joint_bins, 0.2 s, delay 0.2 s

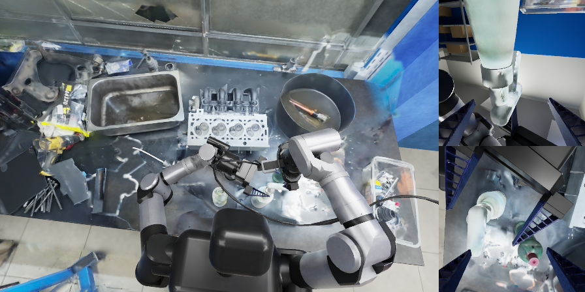R joints 2 -165 -23 -93 17 -80 9, 334 -187 329, -1 10 -99, 97 22 1, 103. L joints -64 34 -43 -90 143 55 -17, 295 -162 298, -36 -93 -2, 93 -36 -1, 103. Camera 62 36 1165, 39 3 -92, 10 -99 1

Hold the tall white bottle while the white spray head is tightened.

128 128 128 128 128 128 128 255 127 128 127 130 129 129 130 255
